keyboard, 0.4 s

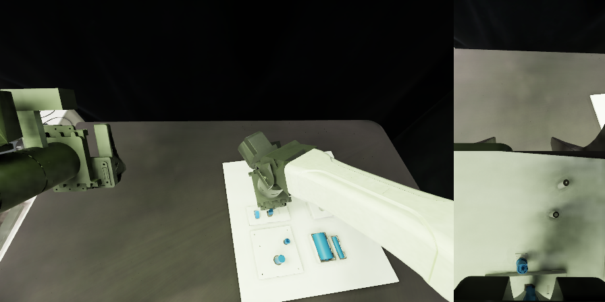R 118 523 165, 10 97 22, 98 -13 13, 10. L -242 330 180, -3 67 74, 100 0 4, 72. Camera 564, 0 83 56, 100 0 0

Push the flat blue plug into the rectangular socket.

R> w1 x10
